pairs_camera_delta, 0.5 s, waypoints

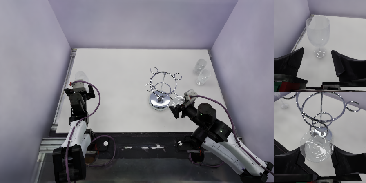R 210 67 853, -55 -54 63, 82 -49 29, 68. L -333 -16 944, -22 -76 62, 98 -16 15, 86. Camera 957, 3 -51 -86

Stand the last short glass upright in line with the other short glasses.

R: position x=-8 y=+18 z=-15 rotation rx=-2.8 ry=-3.7 rz=-0.8 grip=-14 | L: position x=+5 y=-3 z=-9 rotation rx=+1.2 ry=+1.3 rz=-1.9 grip=+1
